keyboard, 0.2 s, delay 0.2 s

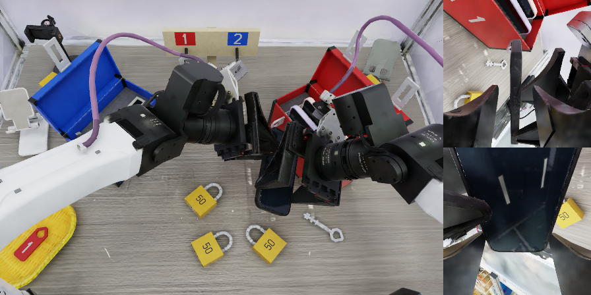R 113 532 214, -55 79 25, 80 59 -9, 76. L 91 514 280, 82 51 26, 56 -79 -24, 43. Camera 720, 2 88 48, 100 -2 0

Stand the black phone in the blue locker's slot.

R> x40 L> x43
